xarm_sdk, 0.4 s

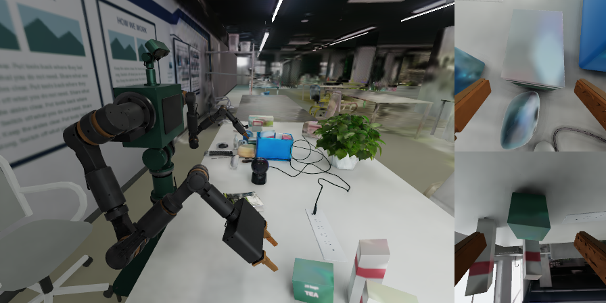R 505 -522 116, 70 -4 -71, 10 99 5, 72. L 422 657 100, 63 15 -76, 15 -99 -6, 72. Camera 429 -985 567, -9 94 -34, 100 10 0
right.set_servo_cartesian([504.6, -522.2, 115.5, 176.0, 44.7, 171.2])
right.set_gripper_position(844)
left.set_servo_cartesian([421.9, 656.6, 100.1, -175.3, -40.0, 5.8])
left.set_gripper_position(847)

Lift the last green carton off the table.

right.set_gripper_position(849)
left.set_servo_cartesian([429.7, 657.6, 91.7, -175.5, -40.0, 6.0])
left.set_gripper_position(850)
